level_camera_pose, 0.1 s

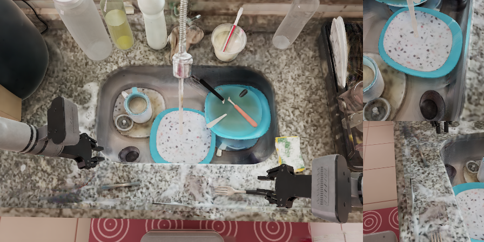R 185 615 39, -58 81 9, 16 0 99, 23. L -223 702 125, 42 91 1, 20 -8 -98, 24. Camera 909, 0 96 29, 100 0 0
R546654260442581509516500599023 L444676281542591501520492402024

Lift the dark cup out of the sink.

R546654259442581509516500599024 L445677291516599495520492402024
